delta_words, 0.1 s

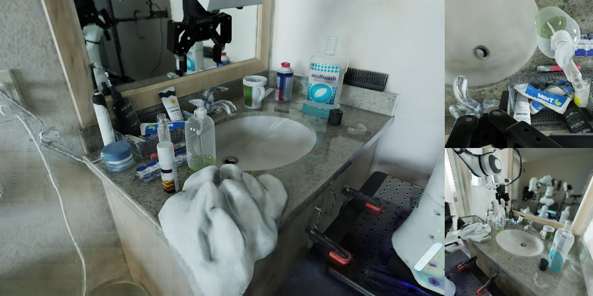R -52 143 619, -9 98 19, -78 5 -62, 88. Camera 392, -1 50 86, 100 2 0

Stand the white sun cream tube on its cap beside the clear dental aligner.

R left 41 down 9 away 72 ccw 2 tipleft 3
